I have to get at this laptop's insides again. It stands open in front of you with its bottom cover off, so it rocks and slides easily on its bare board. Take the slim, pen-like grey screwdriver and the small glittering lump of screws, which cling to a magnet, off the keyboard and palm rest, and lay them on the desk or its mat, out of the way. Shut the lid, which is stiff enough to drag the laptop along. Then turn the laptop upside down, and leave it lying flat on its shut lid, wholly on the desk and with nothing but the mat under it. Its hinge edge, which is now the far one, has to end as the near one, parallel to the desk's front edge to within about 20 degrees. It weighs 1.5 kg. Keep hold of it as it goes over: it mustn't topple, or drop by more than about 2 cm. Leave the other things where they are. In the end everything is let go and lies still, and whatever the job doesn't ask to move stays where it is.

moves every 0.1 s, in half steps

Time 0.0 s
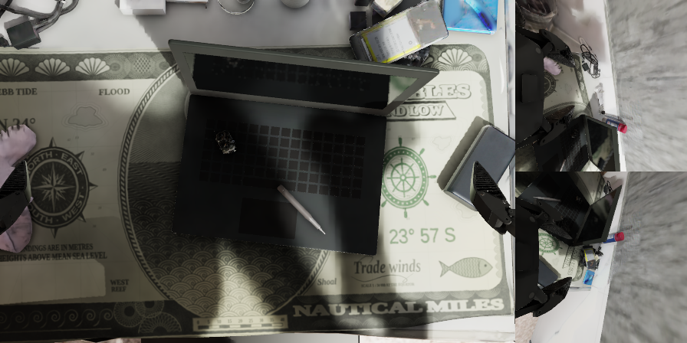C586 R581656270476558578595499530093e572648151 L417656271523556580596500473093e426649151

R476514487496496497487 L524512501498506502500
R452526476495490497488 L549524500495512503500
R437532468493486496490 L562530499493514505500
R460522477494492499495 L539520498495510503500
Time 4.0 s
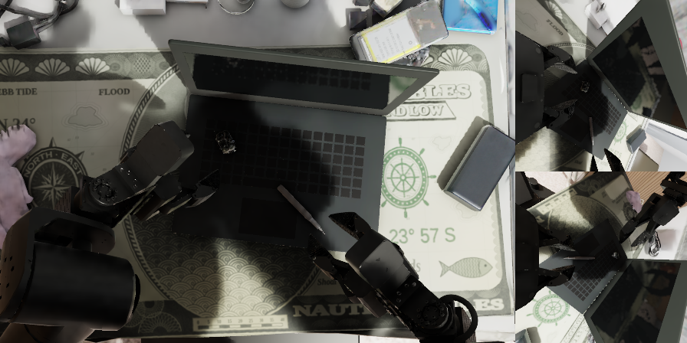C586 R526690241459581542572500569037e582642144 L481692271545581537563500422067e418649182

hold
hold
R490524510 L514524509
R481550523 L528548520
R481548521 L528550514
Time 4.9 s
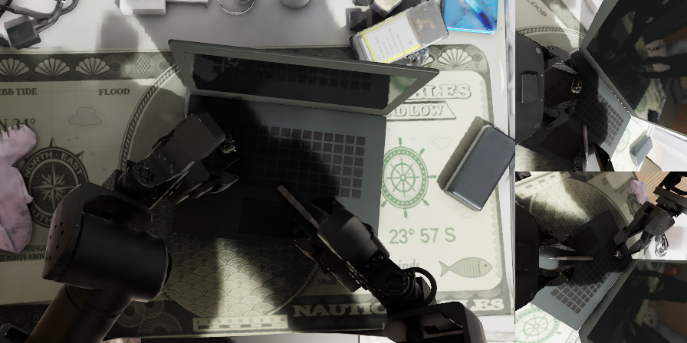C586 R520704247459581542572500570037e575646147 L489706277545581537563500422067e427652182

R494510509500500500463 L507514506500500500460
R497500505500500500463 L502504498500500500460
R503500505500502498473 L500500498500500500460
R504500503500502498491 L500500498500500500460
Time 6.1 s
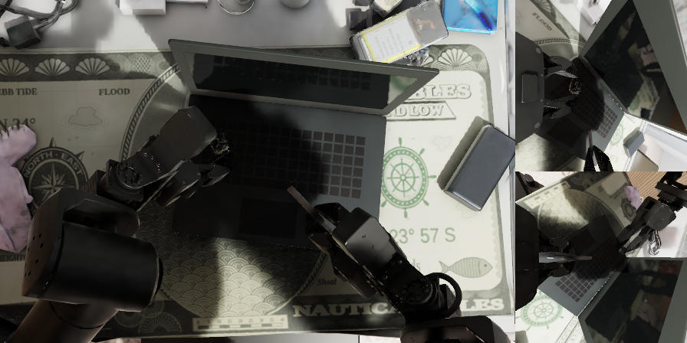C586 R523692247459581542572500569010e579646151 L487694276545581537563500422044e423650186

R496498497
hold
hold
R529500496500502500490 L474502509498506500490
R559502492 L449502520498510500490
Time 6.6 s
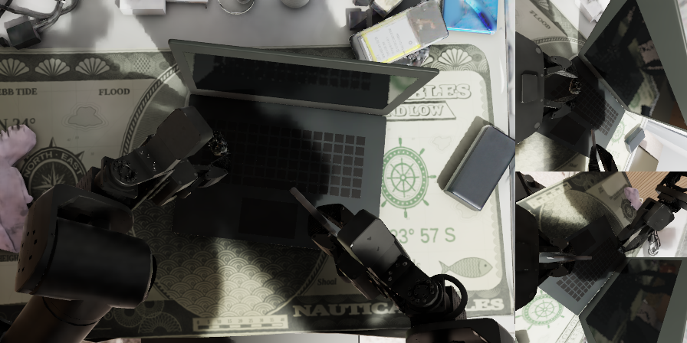C586 R524692247459581542572501569010e580645150 L487694275548581535560499420044e422650186

R577506492500504498490 L427502534502508502490
R552506495 L454502523502506500490
R553506491498504500490 L453504521502506500490
R563504491500504502490 L446502521500510500490
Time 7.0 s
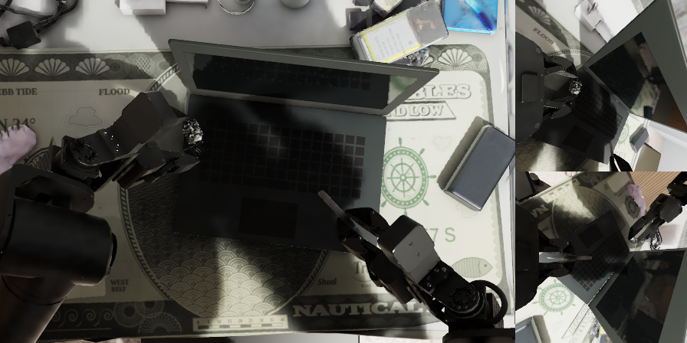C586 R537692245459580543573500568010e583641142 L475695280550581532554500416044e413646188

R582508491500506498490 L429506528500510502490
R553508491 L453502521500506502490
R553506493498506500490 L453502521500504502490
R561504492 L448502524500510500490
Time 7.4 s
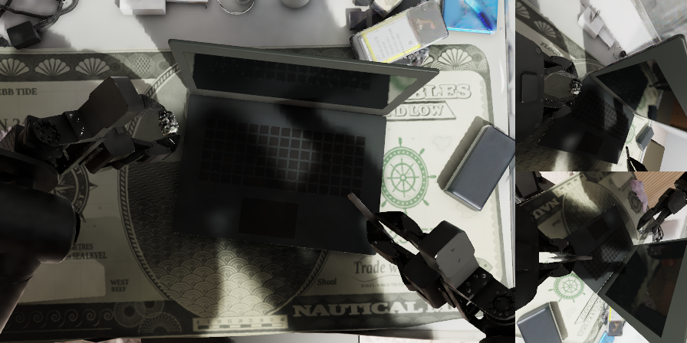C586 R549693244460580544575500567010e584637136 L466695284552581528548499412044e406643190

R580508490498506498490 L430504532502510502490
R555508491 L453502521
R549516492 L457512520500504500490
R557522490500504502490 L454524523500508498490
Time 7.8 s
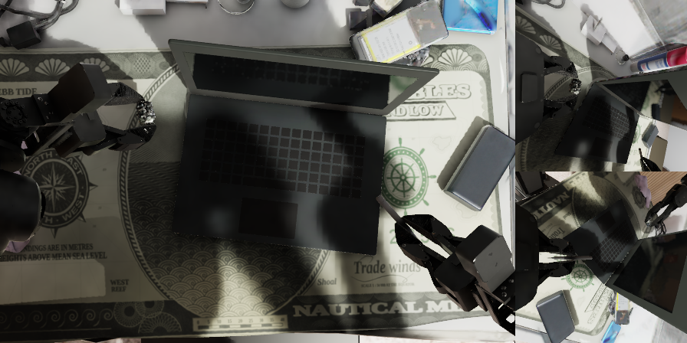C586 R560695243461580545576500565010e585634132 L456698288554581525542500409044e402639192

R570528488498506500490 L439528528500506502490
R558536488 L453530521
R543540491 L466532517500502500490
R533540491 L475532511
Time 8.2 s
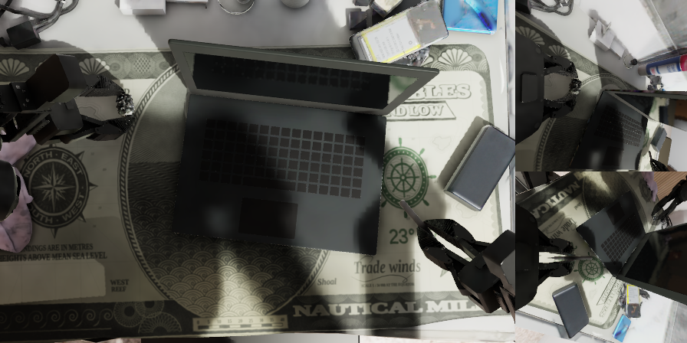C586 R570702241462581545577500564010e585632130 L447704292554581523539500408044e400637194

R526530493e513490497 L479524512500502500490
R520524494500504500490e515490497 L486518509
R515520495 L492516507
R509518496 L497514504
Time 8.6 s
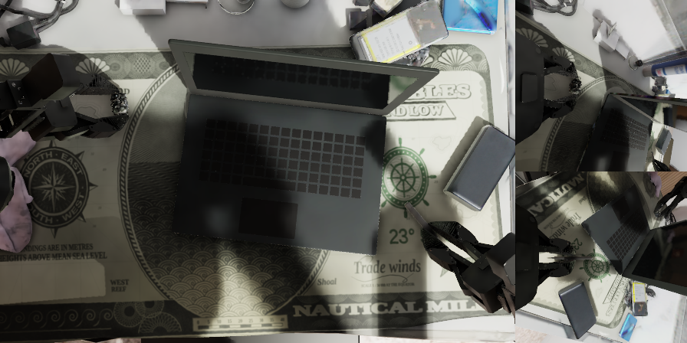C586 R574707240463581546578500563010e587631130 L445708293554581522538500408044e401637195

R506516499 L500512502
R504512499 L499508504
R502510500 L499508504
R502510500 L499508504
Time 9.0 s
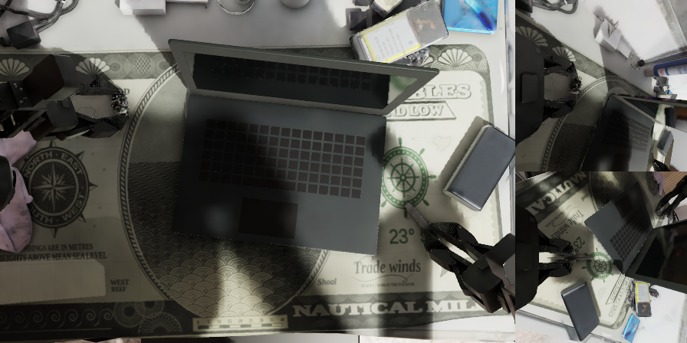C586 R575709240463581545578500563010e587631130 L444710294554581522538500408044e401637196

R502510500 L500508502
R502508502 L500506502
R500504502e509496504
Re510496502
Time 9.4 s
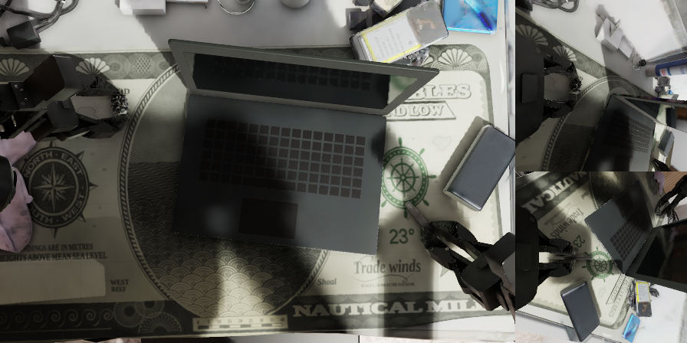C586 R575710240463581546578500563010e588631130 L444711294554581522538500408044e401638196

hold
hold
hold
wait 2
R500502498498500500518 L500500500500502500520
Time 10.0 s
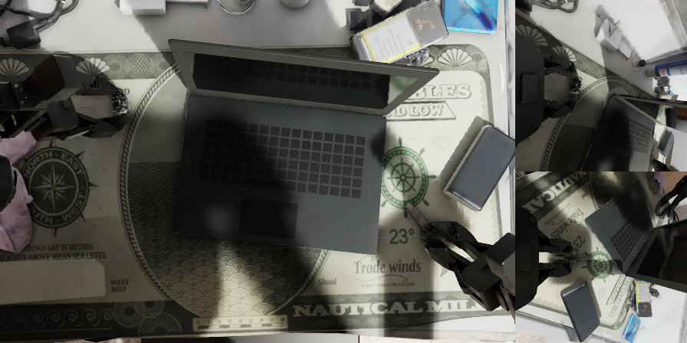C586 R575711240463581546578500563011e588631130 L444711294554581523538500408044e401638196

R500502498498500500518 L500500500500502500520
R500498502500500500515 L500500500500500500517
R499498504502500500507 L500500498498500500507
hold
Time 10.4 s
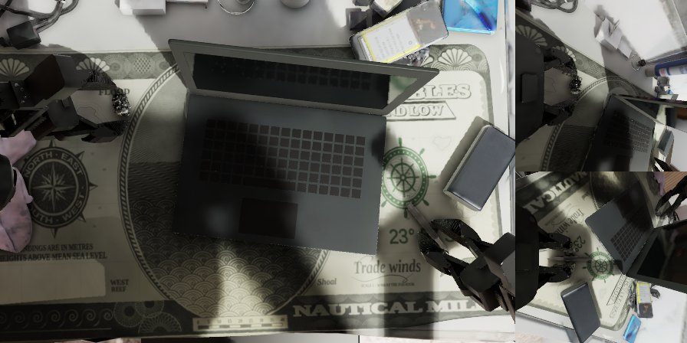C586 R575711240463581546578500563026e588631130 L444711294554581522538500407061e401637196

hold
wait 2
R498458502500498500500 L501458504500502500500
R493416503502496500500 L504414509500504498500
R482428508508486500496 L508404528505510497487
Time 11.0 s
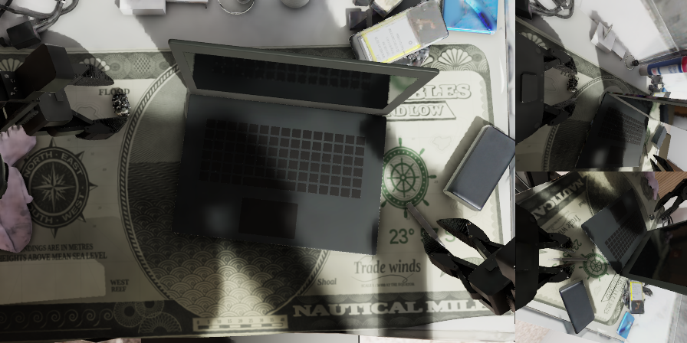C586 R574703240462581545577501564027e589630130 L445704294555581520536498407061e400636197

R472464506510482500500 L509422535503514495487
R469480502508482502500 L511436533501514494490
R463486502508478502494 L513440537501514494483
R458490503510476500495 L516438540501516494485
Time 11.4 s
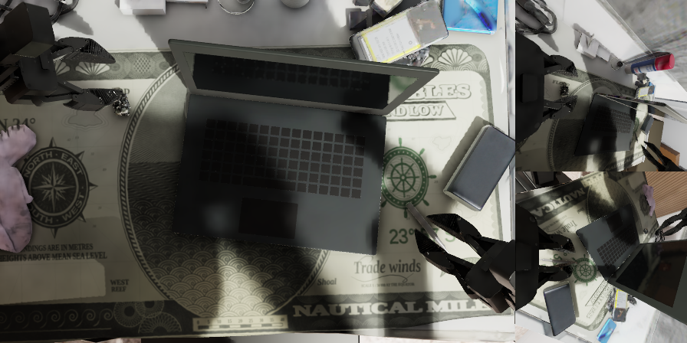C586 R567696242455577545566495575022e592627130 L448688301561578514525498403043e400631207

R459496502508476500500 L516438542501516494489
R459498502508476502493 L516438542504518493482
R458496505510474502494 L516440542502518492485
R460494506510476500495 L516440540501516494489
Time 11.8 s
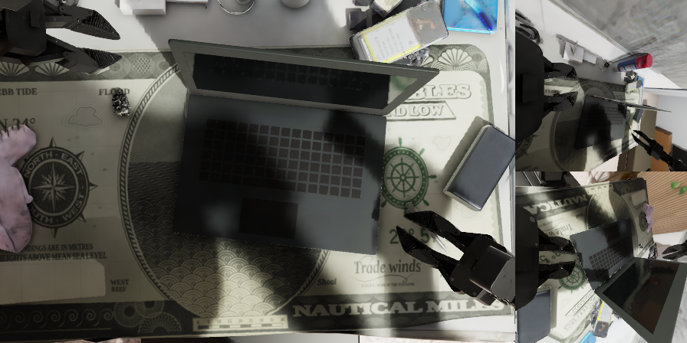C586 R559695243447573542552489585016e596627132 L451675309566575506511497401024e404624219

R460494506510476500493 L518438543502516492484
R458494505510474502494 L518438541502516492486
R460494506510476502500 L516440540501516494491
R456494507512474501500 L534444534501514494489
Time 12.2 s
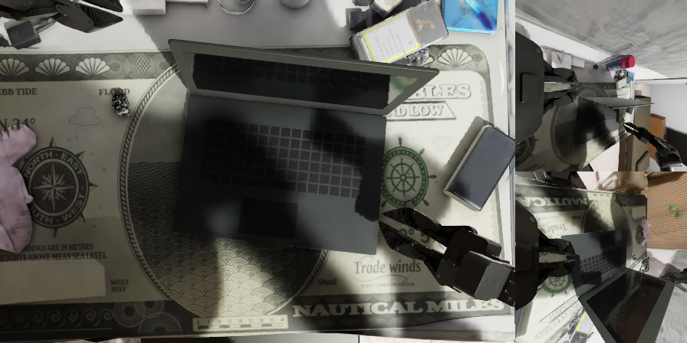C586 R550693245439569538537482591010e599628137 L455663316570571498499498400007e410616231

R450494506512470501500 L550450527499512494491
R462496504508478500500 L542466515499510496500e522464531
R466496507508480500495 L548480506e506486509
R458496505510478502495 L554494497
